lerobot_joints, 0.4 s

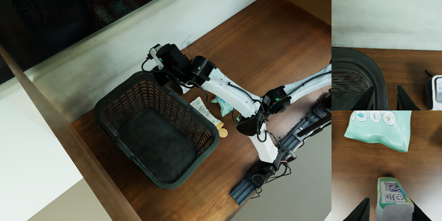R joints 66 127 99 -55 18 64, 230 146 52, 33 -1 -94, 2 -100 2, 33. L joints 19 128 146 -60 13 11, 553 415 312, 75 4 -66, 5 -100 1, 23. Camera 121 720 1011, 35 -28 -89, -64 -77 -1
{"right_j1.pos": 65.7, "right_j2.pos": 126.7, "right_j3.pos": 98.6, "right_j4.pos": -55.1, "right_j5.pos": 18.3, "right_j6.pos": 64.2, "right_grip.pos": 33, "left_j1.pos": 19.2, "left_j2.pos": 128.2, "left_j3.pos": 146.0, "left_j4.pos": -60.0, "left_j5.pos": 13.1, "left_j6.pos": 11.2, "left_grip.pos": 22}

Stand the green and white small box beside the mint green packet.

{"right_j1.pos": 65.5, "right_j2.pos": 126.4, "right_j3.pos": 98.6, "right_j4.pos": -55.0, "right_j5.pos": 17.7, "right_j6.pos": 64.1, "right_grip.pos": 48, "left_j1.pos": 19.0, "left_j2.pos": 124.5, "left_j3.pos": 136.4, "left_j4.pos": -54.4, "left_j5.pos": 12.8, "left_j6.pos": 11.4, "left_grip.pos": 21}
